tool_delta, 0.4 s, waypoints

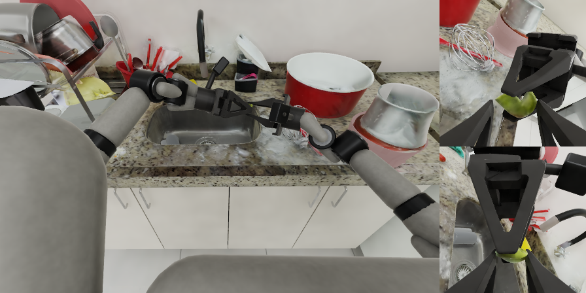R 77 350 478, -90 6 44, 24 -78 58, 26. L 61 347 475, 95 30 4, 21 -54 -81, 41. Base. Camera 532, -1 72 70, 100 2 0

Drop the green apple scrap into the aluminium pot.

R500503500500500500494 L500500500500500500515 B500500500
